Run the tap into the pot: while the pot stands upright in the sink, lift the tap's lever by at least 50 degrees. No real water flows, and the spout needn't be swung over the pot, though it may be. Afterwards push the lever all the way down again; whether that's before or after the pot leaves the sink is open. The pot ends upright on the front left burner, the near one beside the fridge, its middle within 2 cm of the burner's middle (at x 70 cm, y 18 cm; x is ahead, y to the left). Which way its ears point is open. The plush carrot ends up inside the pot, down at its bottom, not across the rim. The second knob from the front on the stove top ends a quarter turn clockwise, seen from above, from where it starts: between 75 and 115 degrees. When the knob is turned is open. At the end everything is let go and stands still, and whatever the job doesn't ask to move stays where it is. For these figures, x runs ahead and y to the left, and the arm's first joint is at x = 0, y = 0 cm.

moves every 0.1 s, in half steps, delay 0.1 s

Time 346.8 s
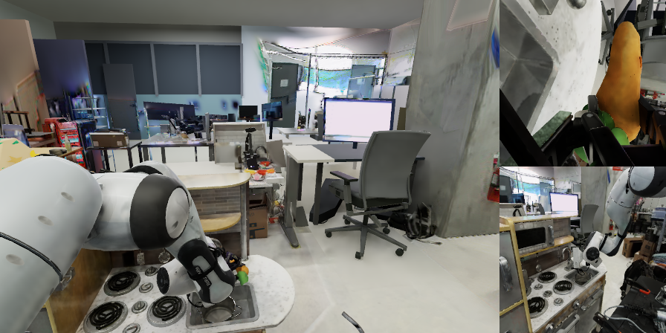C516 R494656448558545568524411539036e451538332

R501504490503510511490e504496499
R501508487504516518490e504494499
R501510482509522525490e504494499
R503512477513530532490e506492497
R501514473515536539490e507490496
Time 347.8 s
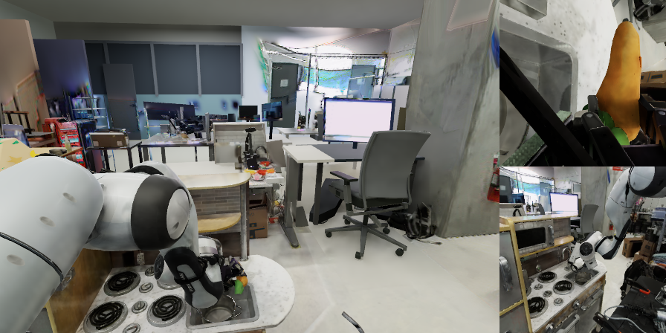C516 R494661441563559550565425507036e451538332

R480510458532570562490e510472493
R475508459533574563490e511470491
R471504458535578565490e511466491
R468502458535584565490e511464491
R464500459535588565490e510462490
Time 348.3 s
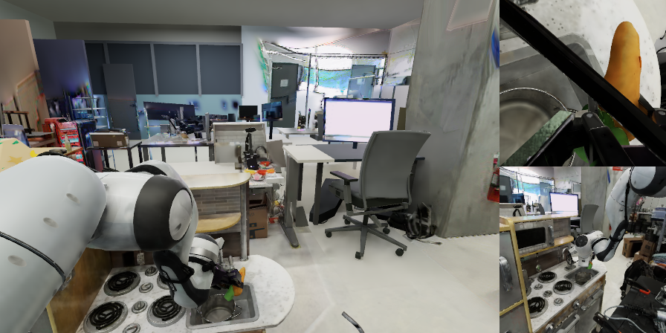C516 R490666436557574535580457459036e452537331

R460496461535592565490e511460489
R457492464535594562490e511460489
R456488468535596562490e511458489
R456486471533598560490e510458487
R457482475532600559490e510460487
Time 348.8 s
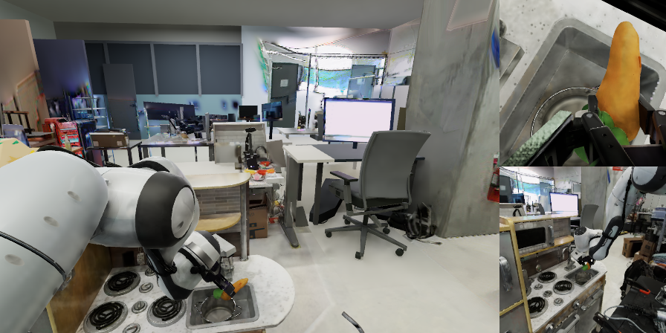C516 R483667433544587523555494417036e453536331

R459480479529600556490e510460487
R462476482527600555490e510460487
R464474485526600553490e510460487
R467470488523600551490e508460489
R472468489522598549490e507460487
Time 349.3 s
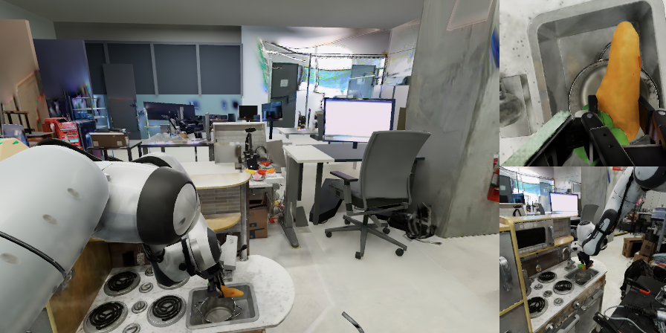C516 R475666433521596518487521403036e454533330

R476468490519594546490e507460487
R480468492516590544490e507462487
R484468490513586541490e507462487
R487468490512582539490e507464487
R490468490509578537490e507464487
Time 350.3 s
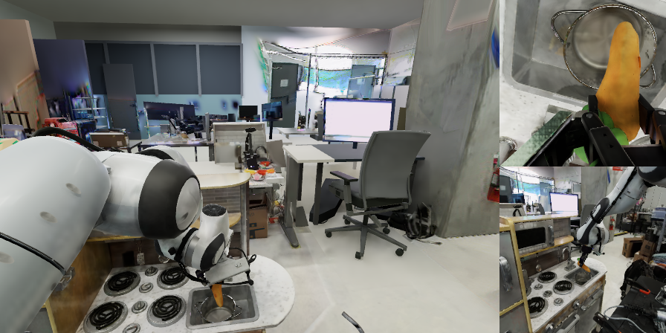C516 R471661436495596526410507458036e456530329

R498476484500534514490e503470489
R500478483500524508490e503470489
R500480483500516506490e501472490
R500482483500510503490
R500482483499508501490
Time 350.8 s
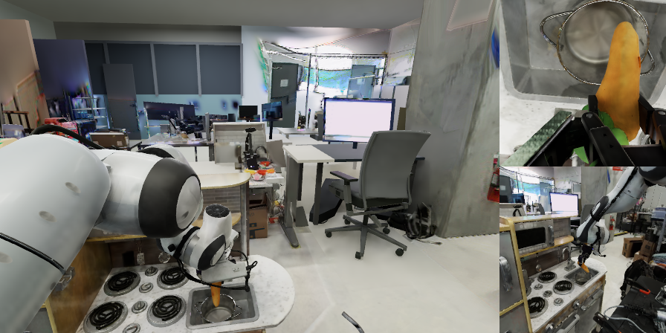C516 R471661436492596529404500472036e456529329

R500482483
R500482483
R500484483
R500488486
R500494489
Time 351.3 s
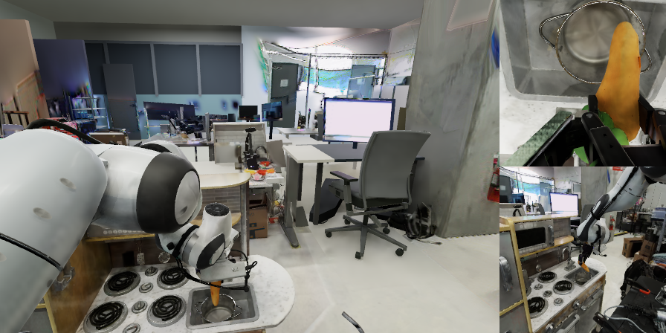C516 R470658435492596529403500475036e456527328

R503500494
R503504497
R504506501
R504504504
R504504504
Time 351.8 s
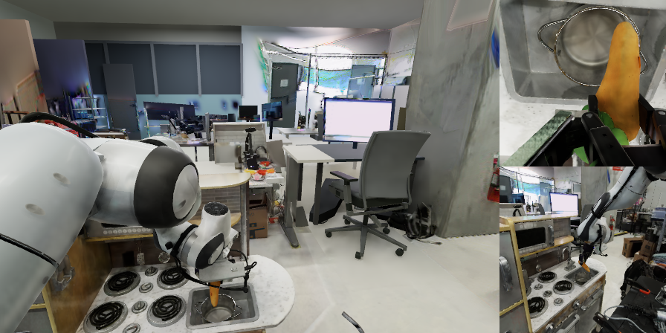C516 R470658433492596528403499475036e456525327

R503502506
R503502506
R500502506
R500502506
R500502506
R502530516
R505560527
R503558525
R503574528
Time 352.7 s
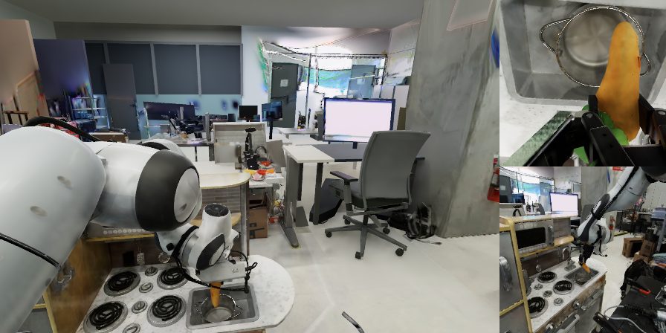C516 R471661434493596528403500475035e456529328

R503582531
R503582528
R502580524
R500576520
R499572518
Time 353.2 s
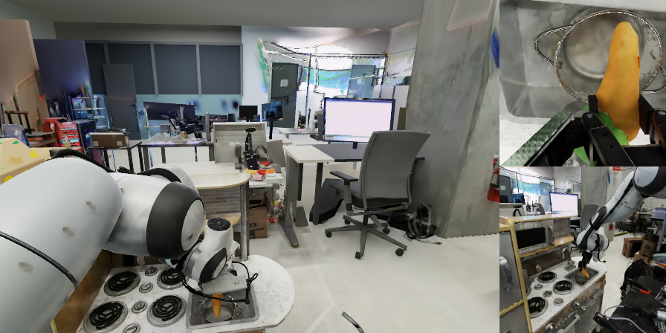C516 R472674436492596527403500475035e457540331

R499566518
R497560517
R497552517
R497538517
R497532517
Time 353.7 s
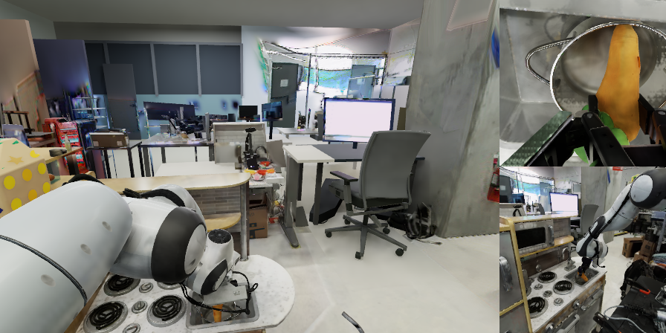C516 R472683436492596527403499475035e457549332

R497528514
R497528511
R497528511
R497530509
R496530510
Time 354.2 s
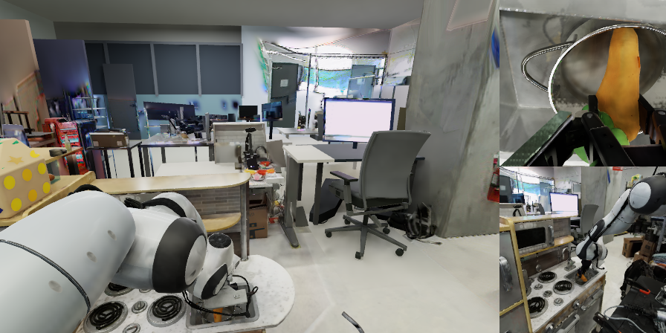C516 R472686437493596527403500475035e456553332

R497524509
R496518510
R497512509
R497510509
R496508507
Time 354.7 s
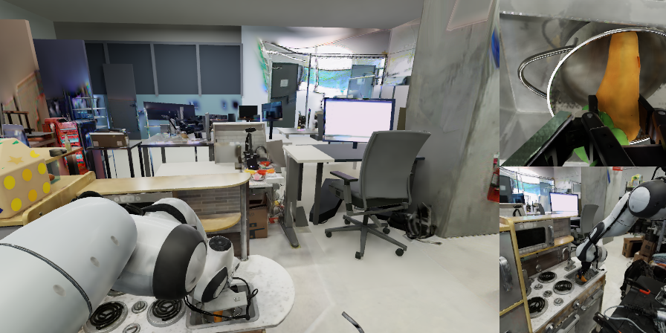C516 R472688437493596528403500475035e456556332

R496510507
R496510504
R497508503
R499504501
hold
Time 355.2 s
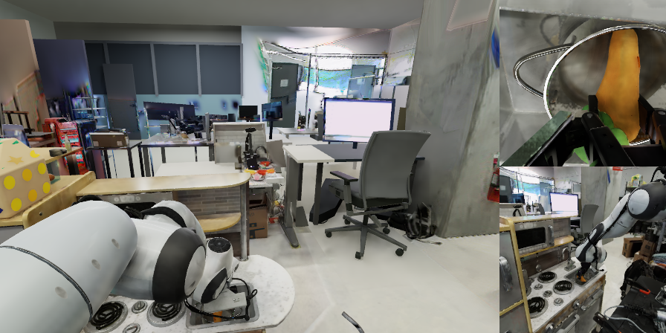C516 R471690438493596528403500475035e456557332

hold
hold
hold
hold
hold
R500498497500500500519
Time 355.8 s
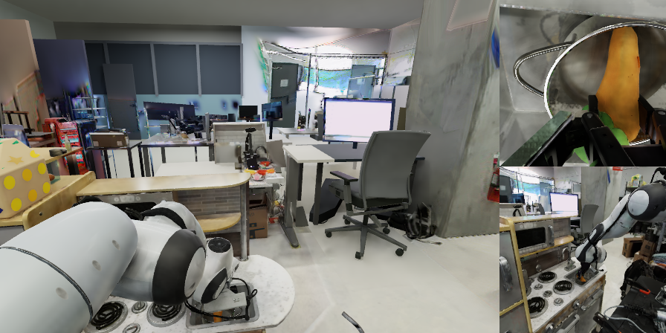C516 R471690439493596529403500475035e456558332

R500498497500500500519
R500498497500500500519
R500498497500500500512
hold
hold
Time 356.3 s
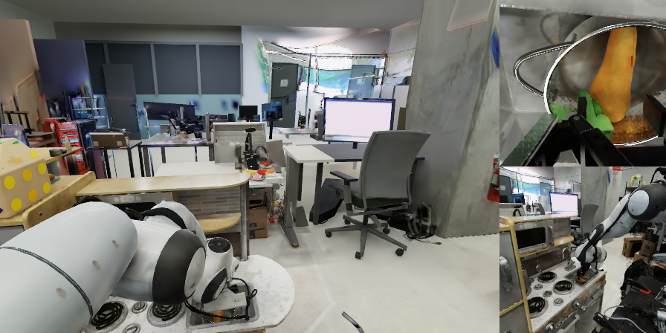C516 R471690439493596529403500475055e456557332

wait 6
R501466496
R500434494
R500406492
R498388487
R494382480
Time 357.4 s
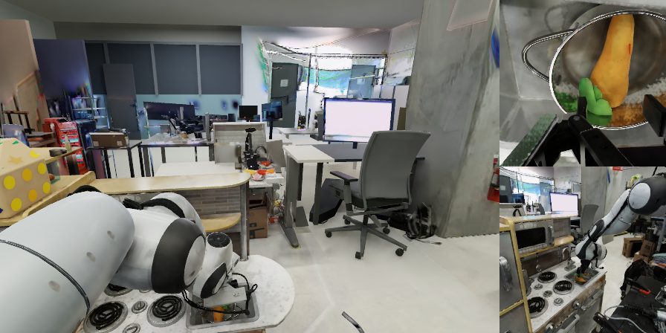C516 R472683440493595530403501475055e456551332

R490384473
R463406466493498501476
R437428464489496500476
R425450466489494500479
R411472468487492499489
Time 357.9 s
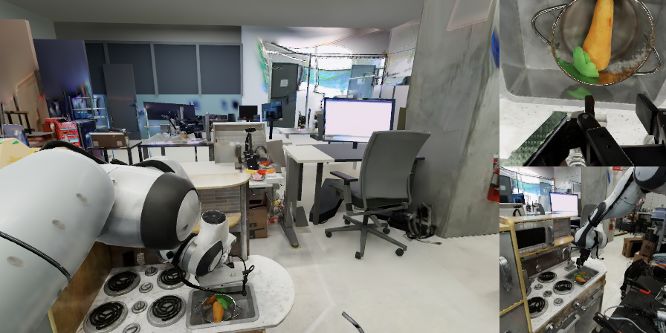C516 R466664438493595529404501473032e453534330

R406486473486492497500
R408494474486492497500
R408496477486492497500
R408494480486492497500
R409494481486492497500
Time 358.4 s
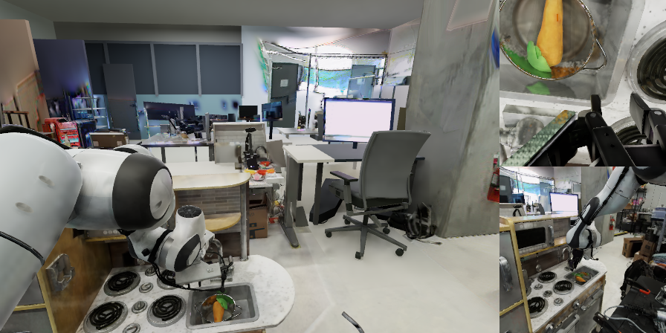C516 R447663435493597524405501468030e443529330

R411492483484490496500
R408492483484490496500
R409492484487492496500
R409494487487492496500
R408494488487492496500
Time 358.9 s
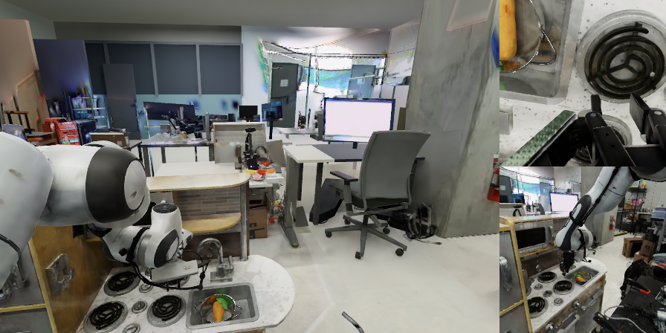C516 R429663433493598518407501463030e434528330

R411496488487490496500
R411496494487490496500
R417496497489492494500
R426496501490494496500
R438500504490494496500
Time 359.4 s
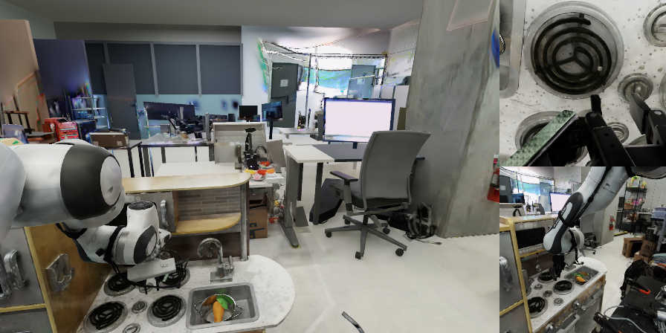C516 R413662430494599513409500459030e426527329

R459502508493496496500
R469508512494498497500
R475514512
R476520513
R475522514
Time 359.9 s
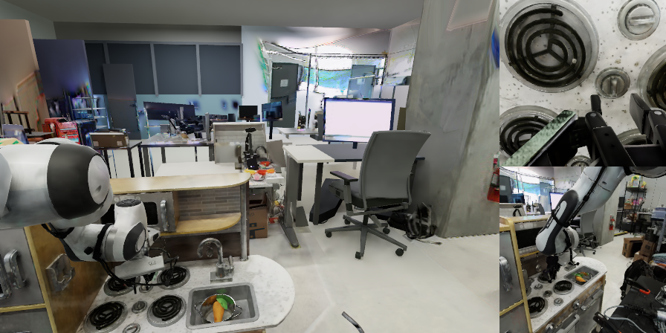C516 R406662429495599511409500458030e422528329

R475522514
R475520514
R475520514
R478518514
R483516514
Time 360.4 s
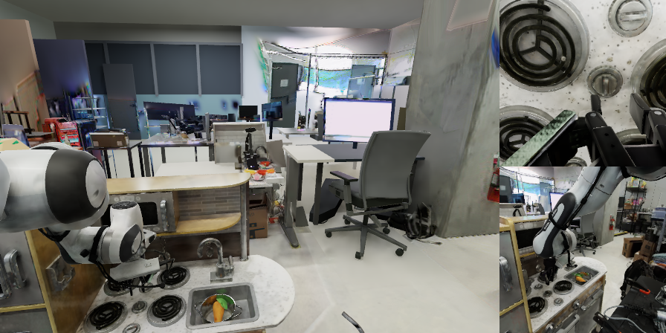C516 R402663429494599511409500458030e421530329

R489514514
R492512514
R493512513
R493508516
R492502517
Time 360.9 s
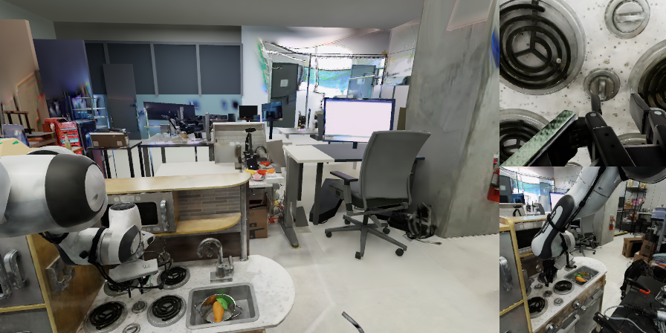C516 R402666429495599509409500457030e420532329

R493496516
R497494511
R500494506
R503496500
R501498496
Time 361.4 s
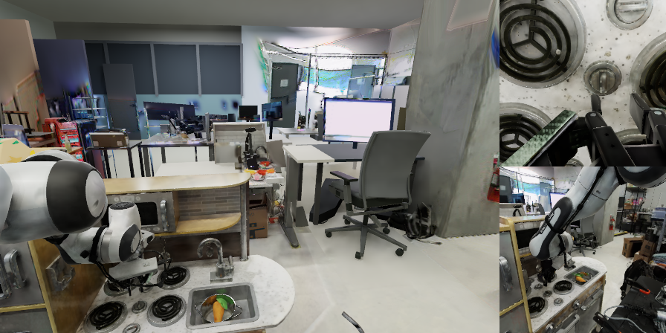C516 R401665431496599510410500457030e419534330

R501498496
R501498496
R501498496
R501498496
R501498496
R501498496
R501498496
R501498496
R500522500499498499500
R499540507
R497542509
R496550516500496500500
R496550521
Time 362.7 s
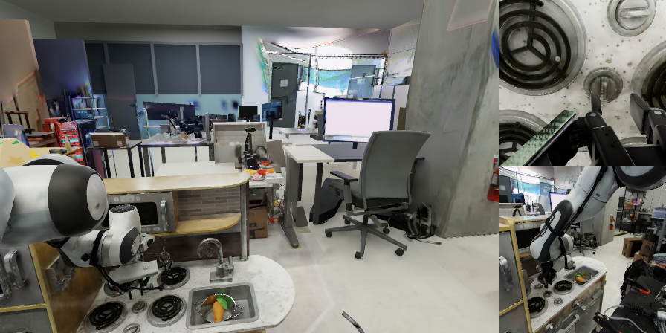C516 R401670430496600508410500457030e419537330

R495548526
R495536526
R496532524
R497528523
R497526520
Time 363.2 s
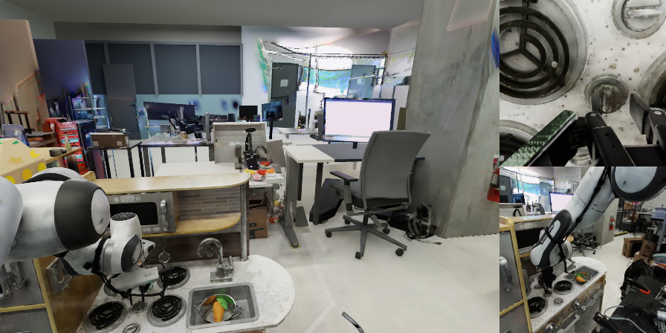C516 R401675431497600508410501456030e419542331

R496526518
R497526517
R497528517
R497524517
R496518516
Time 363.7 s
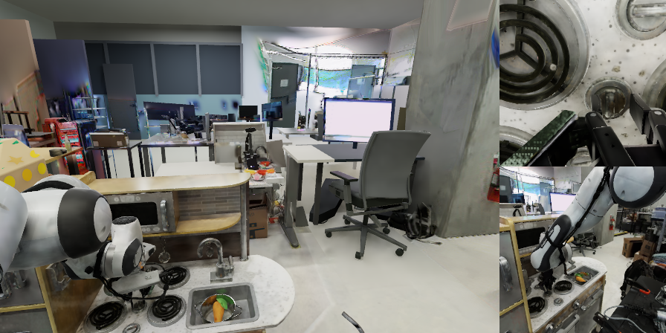C516 R401679431497600508410501456030e419546332

R496512516
R496508516
R496506516
R497506514
R497506511
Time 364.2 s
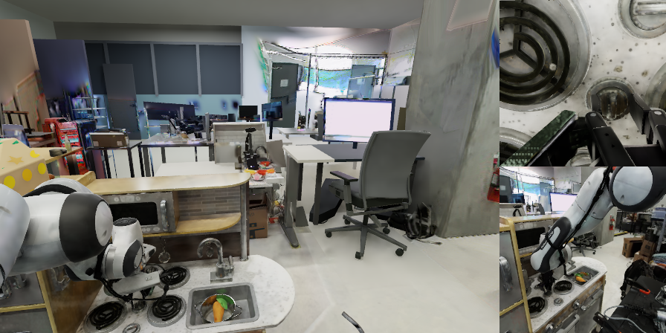C516 R401680432497600509410501456030e419548332

R497506509
R497504503
hold
hold
hold
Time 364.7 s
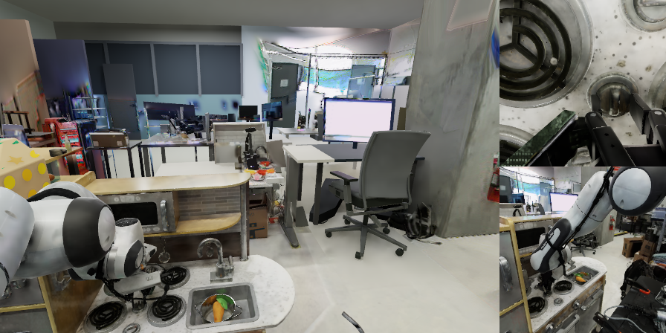C516 R401681434496600509410500456030e420550332

R500500497500498500470
R500500497500498500470
R500502497500500500473
R504502496500500500483
R501504496500500500491
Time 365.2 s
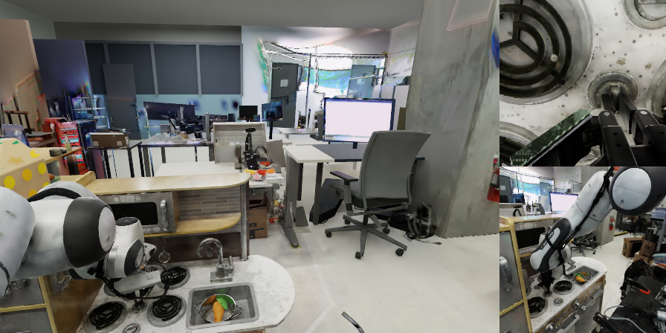C516 R401680434496599509411500455010e420550332

R500502494500500500490
R500502494500500500490
R500502494
R500502494
R500502494
R500502494
R500502494499516501490
R500502494499532501490
R500502494496546501490
R500502494496554501490
R500502494494556500490
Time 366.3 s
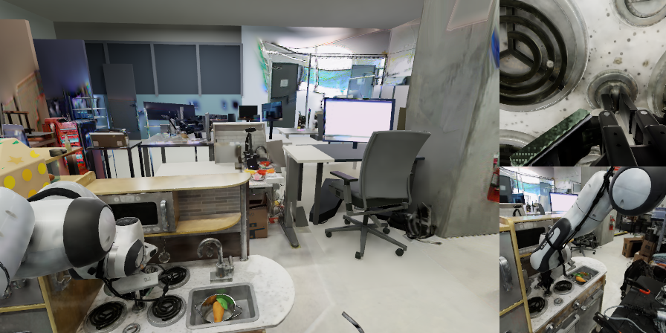C516 R401680434496599509405499469010e419550332

R500502494494558500490
R500502494494558500490
R500502494493560499490
R499502493493560499490
R499502493493560499490
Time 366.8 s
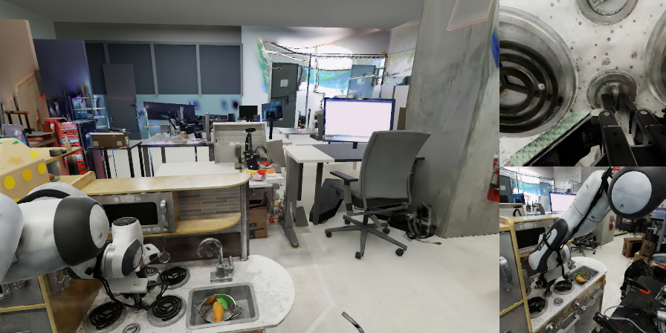C516 R401680434497600509400497499010e417550331

R497502494492558500490
R497502494492558500490
R497500494492558500490
R497500494492560500490
R497500494492560500490
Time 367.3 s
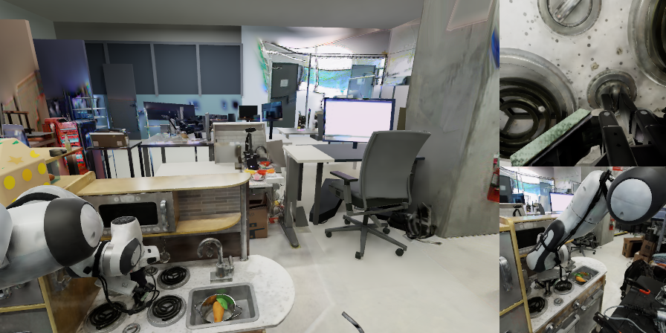C516 R401680434499600507405497532010e414552330

R497500494492558500490
R496500496492558500490
R494500494493558499490
R494500494493560499490
R494500494494560500490
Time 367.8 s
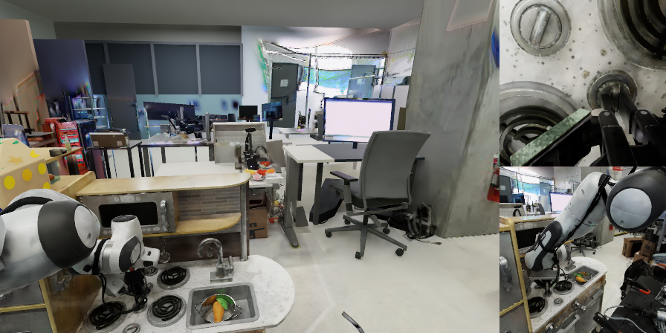C516 R401680434500600504423497564010e413554330

R494500494493558501490
R493500496493558501491
R493500496493558501491
R493500496492558500491
R493500496494544500491
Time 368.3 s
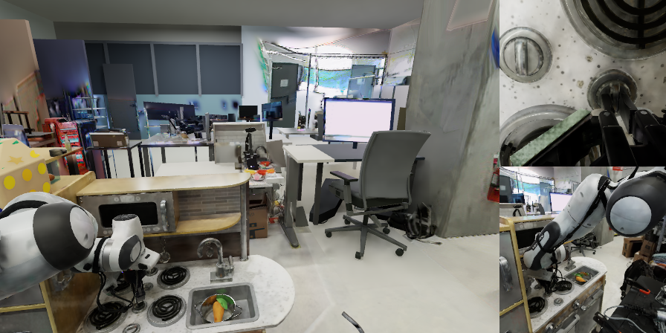C516 R401680434500600502449498586010e412555330

R493500496496528499491
R491494497496516499524
R491490497496510499524
R491472497497508500523
R492454503500508500514
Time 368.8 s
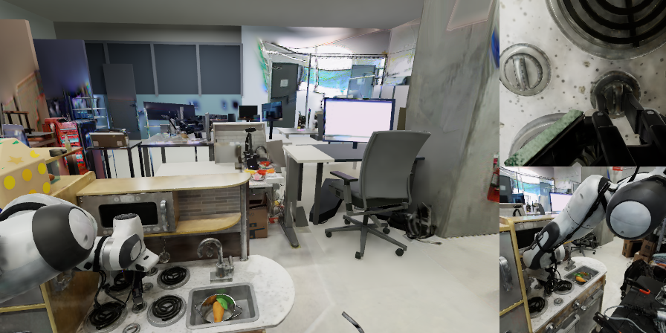C516 R401680433500600500457500590029e412555330

R499434501500508500505
R503418497500508500500
R513406487497508500500
R520402477497508500500
R517420474496506501500
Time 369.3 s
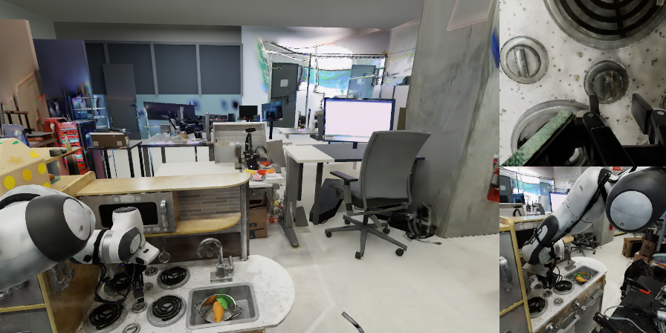C516 R403672435501600501458499591034e411550329

R510442473496504501500
R503460475
R498472479
R497476483
R496476487
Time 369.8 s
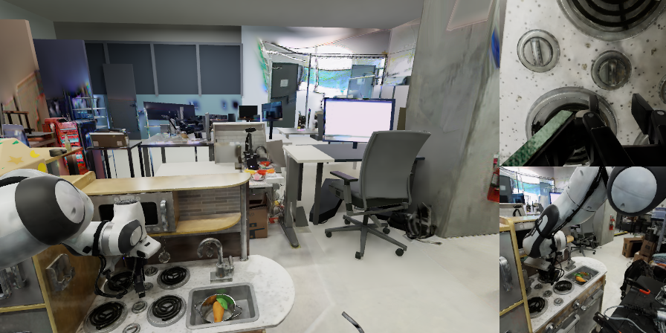C516 R404668433501600500458500591034e410543329

R496476490
R499480493
R500488494
R501498496
R501504499
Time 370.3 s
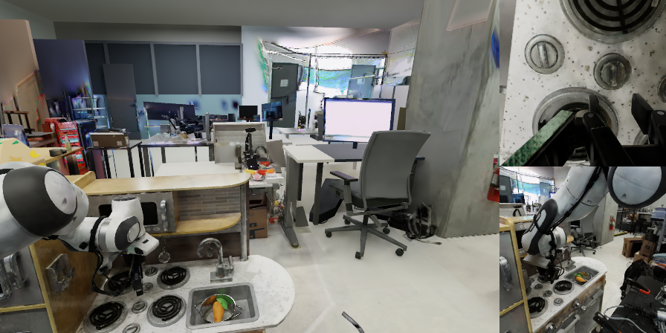C516 R404664431500600500460501591034e409540328

R501506501
R500506503
R499504504
R499504504
R499504504
R499504504
R499504504
R499504504
R523504508504486499489
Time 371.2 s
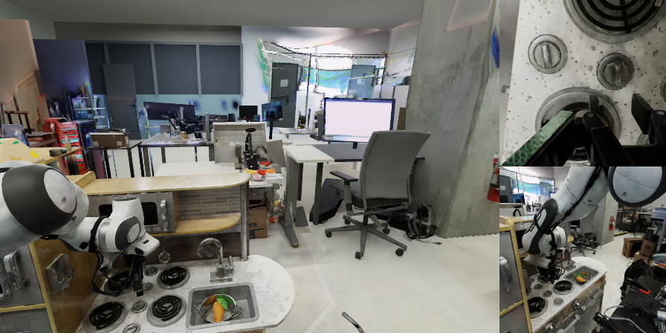C516 R404664431500600499460501591034e409540328

R547506509508470497489
R571508511511458497492
R586508509514454497500
R591504505514452497500
R585498502516450498500
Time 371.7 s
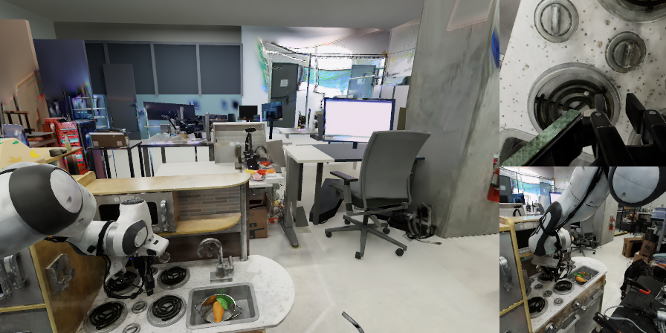C516 R415667433502600505439497579023e412539329

R579492499516448498500
R575488498514446497500
R574486496514446497500
R574486496514446497500
R575488498514446497500
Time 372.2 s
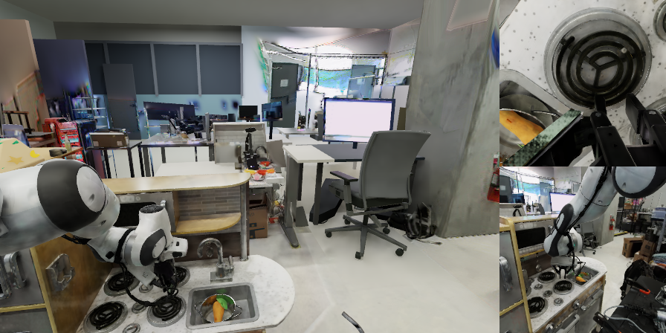C516 R431669434501599513417493555023e421537331

R575488498514446497500
R574488499514446497500
R572486501514446497500
R574486502514446497500
R572484503514446497500
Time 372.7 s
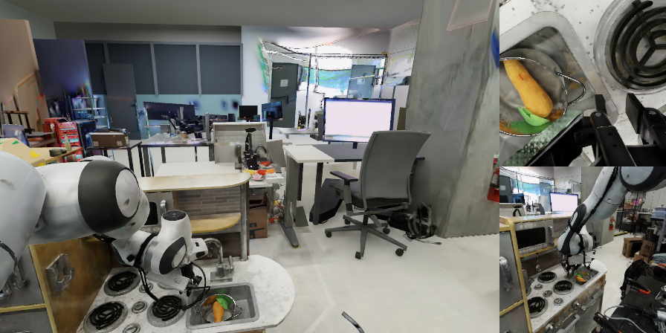C516 R444670435497598519404492528023e433535332

R574484505517446497500
R574486505517446497500
R574486505517446497500
R572486506518446496500
R572488509518448496500
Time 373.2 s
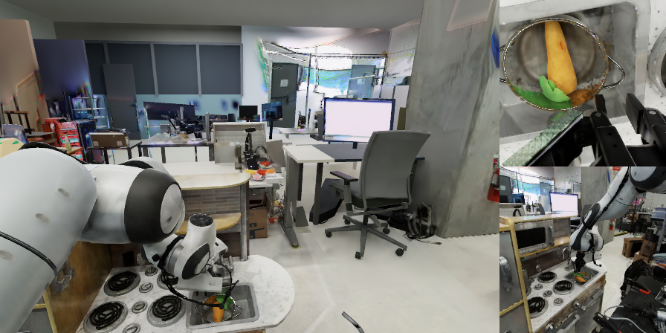C516 R459670435490597524401492494023e450535331

R574492510518448496500
R574498513518448496500
R577502516518448496500
R575508520518450496500
R570510523514456497500
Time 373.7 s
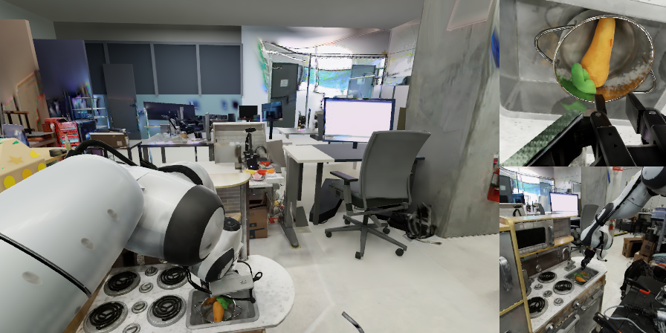C516 R475669434483594529409496459023e466537327

R560510525513464498500
R538508526510476498500
R529512528507486499500
R522516527506492497500
R519518527504496499500
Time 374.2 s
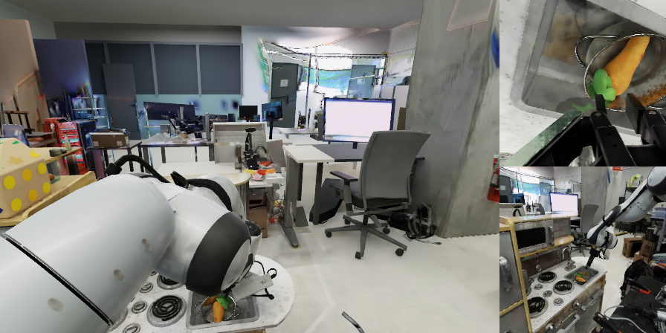C516 R483671435479593530416498446023e474542325

R519516524
R520516522
R523514522
R524512521
R524512518
